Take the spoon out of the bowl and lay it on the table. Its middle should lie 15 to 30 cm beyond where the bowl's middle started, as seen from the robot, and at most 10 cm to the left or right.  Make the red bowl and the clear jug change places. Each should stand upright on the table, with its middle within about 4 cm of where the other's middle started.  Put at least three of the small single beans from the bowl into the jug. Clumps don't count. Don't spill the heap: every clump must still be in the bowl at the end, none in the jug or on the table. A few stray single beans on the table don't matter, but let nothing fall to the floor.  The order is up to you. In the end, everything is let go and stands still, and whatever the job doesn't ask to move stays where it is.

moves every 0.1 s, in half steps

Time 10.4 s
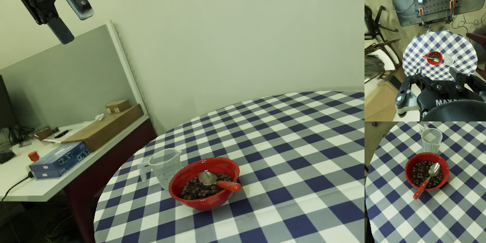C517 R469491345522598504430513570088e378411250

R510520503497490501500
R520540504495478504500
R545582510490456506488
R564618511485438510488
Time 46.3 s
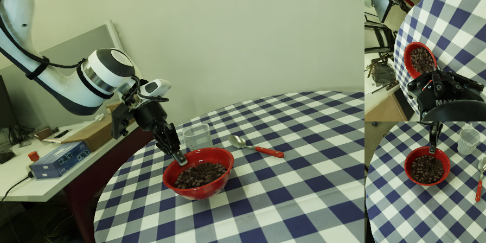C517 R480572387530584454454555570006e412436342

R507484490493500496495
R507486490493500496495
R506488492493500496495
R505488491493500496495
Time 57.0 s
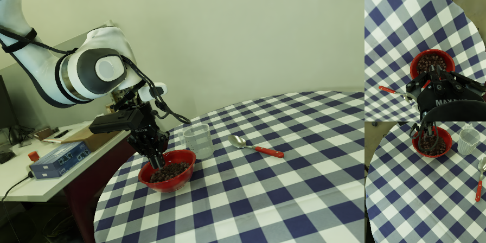C517 R463574395499600500413499550016e428423325

R496544500501506498500
R496546500501506498500
R496544503
R498534504
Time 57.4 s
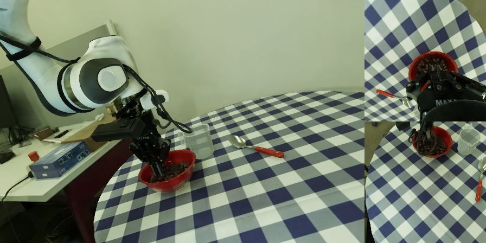C517 R462578394499600500413499550016e428425327

R499524506
R501516507
R502512510
R502510510
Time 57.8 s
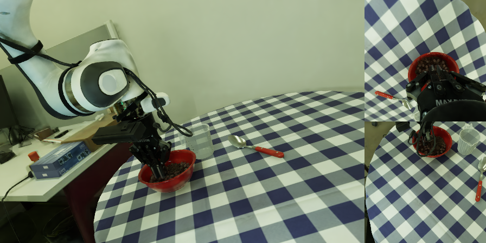C517 R462580394499600500414499551016e429426328

R501510507
R500510504
R501506503
hold
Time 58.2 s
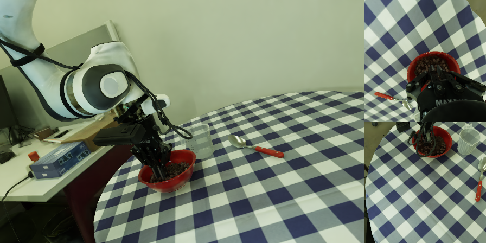C517 R462581395499600501415499552016e429427329

hold
hold
hold
hold
R502500496498498499484
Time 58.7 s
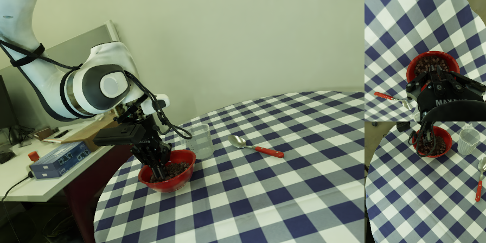C517 R462581395499600501415499552016e429427329

R502500496498498499484
R502500496498498499487
R502500496498500499495
R502500496498500499495
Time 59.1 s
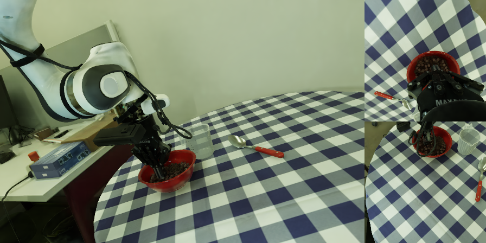C517 R462581395500600500415499552005e429427330

R501500498500500500495
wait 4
R499480497
R499462497
R499440497
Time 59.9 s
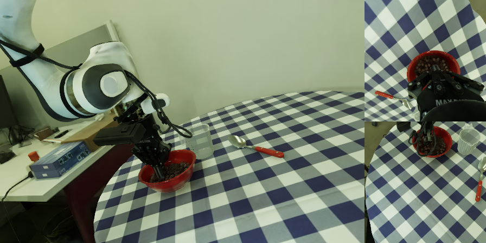C517 R462580395500600501414500552005e428427329

R497420496
R497420494
R494428490
R492450485
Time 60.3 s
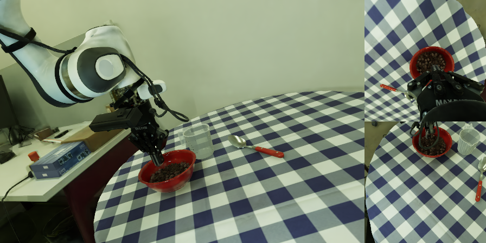C517 R463571397500600501414499552005e427423325

R491468482
R490480481
R491486482
R492486485
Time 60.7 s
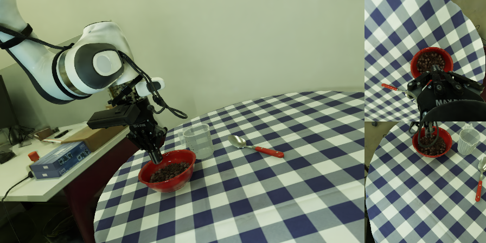C517 R463570396500600501414500552005e426421324

R493484487
R492484489
R496486491
R497492494
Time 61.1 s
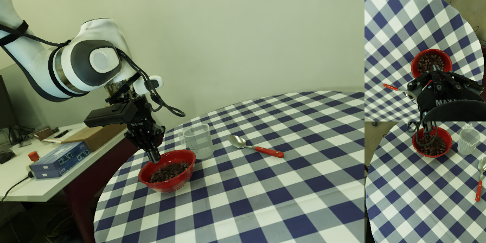C517 R462568395500600500415499552005e426420322

R499496497
hold
R501504503
R501504503
R501504503
R501504503
R501504503
R501504503
R501504503
R501504503
R501504503
R501504503
R501504503
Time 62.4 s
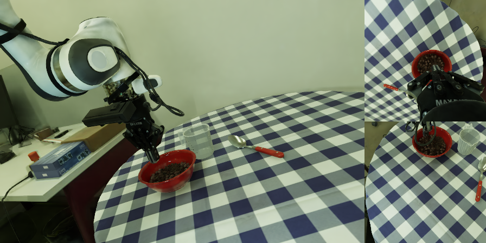C517 R462568394499600500415499552005e425420322

R503502504
R502502505
R502500505
R502500505
R502500505
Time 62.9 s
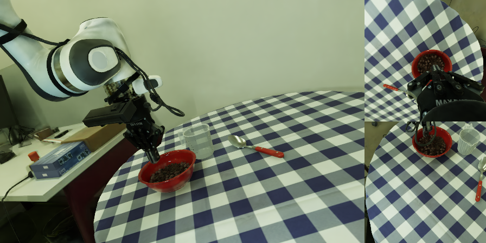C517 R462568394499600500415499552005e425420322

hold
hold
hold
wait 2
R513490514
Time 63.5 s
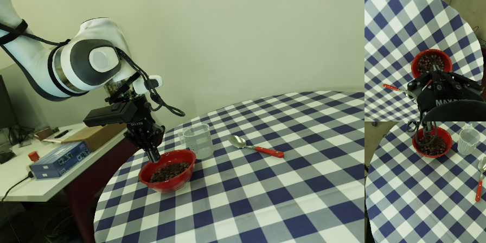C517 R462568395500600500415499552005e426420322

R525478529
R552464559
R574456582
R597464608
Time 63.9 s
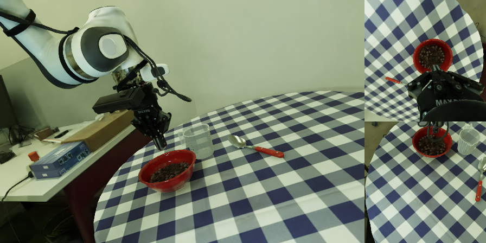C517 R468564401500600501415499553005e427421323

R612478622
R607498622
R600514619496494503495
R577532595496494503495
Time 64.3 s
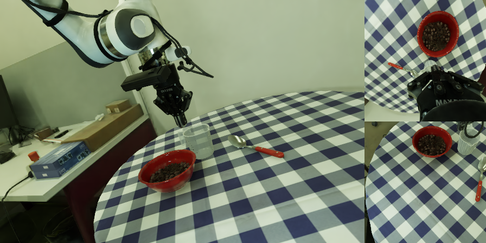C517 R485559419501600501416500555005e433430330

R556542577496494503495
R532556551496492503495
R516564533499492502495
R505570521499492502495
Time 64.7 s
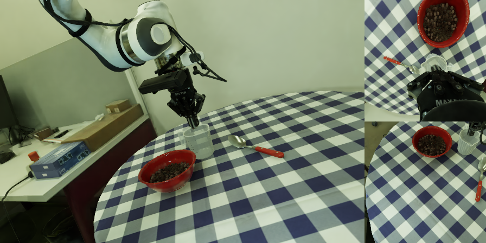C517 R491566425500600500416500555005e438441337

R500572513499492502495
R500560513500492500495
R500550513503492499495
R500530513503492499514
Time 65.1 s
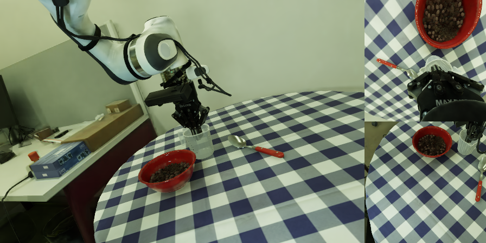C517 R491575425500600499416500554006e439446339

R500514513503494499513
R499504511503494499512
R499500511503494499509
R498500508503494499500
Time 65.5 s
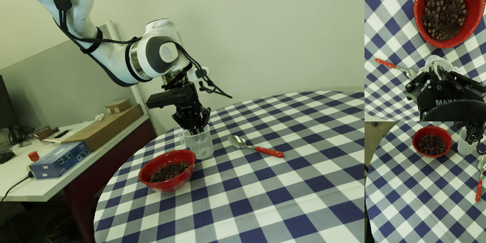C517 R491576426500600499416500554018e440447340

R496502507502494501500
R497502505502494501500
R497502505
R498502504
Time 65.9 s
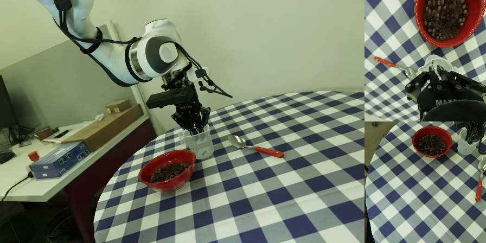C517 R491576427500600499415500552018e440447340

hold
hold
hold
hold
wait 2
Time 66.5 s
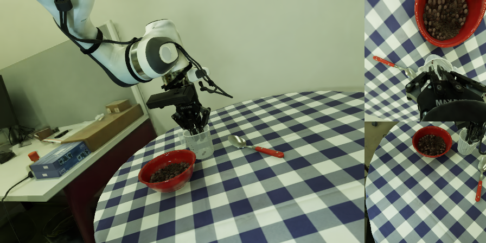C517 R491577427500600500414500552018e440448340

R498478499
R500458500
R493420492500496500500
R486386479500494500500
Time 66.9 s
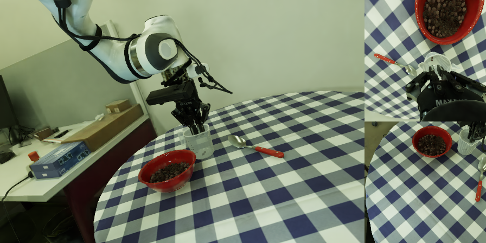C517 R492572429501600502414500551018e439445339

R452398432497476501500
R420424385495458502500
R402470355492450502506
R400502347494448499506
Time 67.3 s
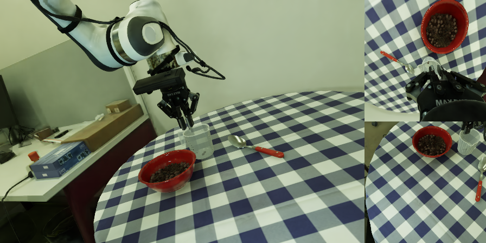C517 R484564420499600501406498535021e436434332

R413518361496454498510
R425522377497460496505
R445512403499470497506
R461502425499476497500
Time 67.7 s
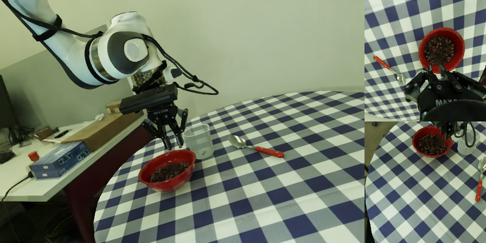C517 R474569407498600501401498517029e434428327

R475490448499486497500
R487484464499492497500
R493482474499494497500
R496482478
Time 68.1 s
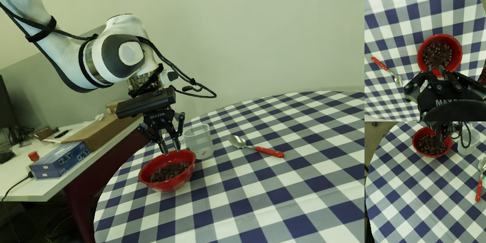C517 R472570404498600501401498513030e434426326

R498484478
R498486478
R496486482
R496490486
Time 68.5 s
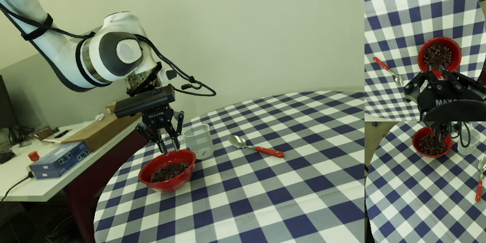C517 R472568402499600500401499511030e433425324

R497494494
hold
hold
R503504504
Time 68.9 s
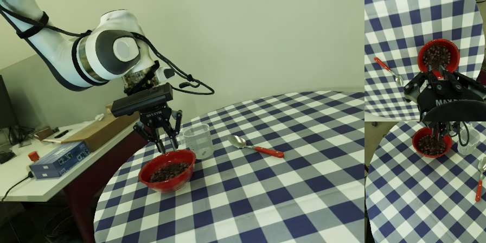C517 R472567401499600500401499510030e433424323

R503504504
R503504504
R503504504
R503504504
R503504504
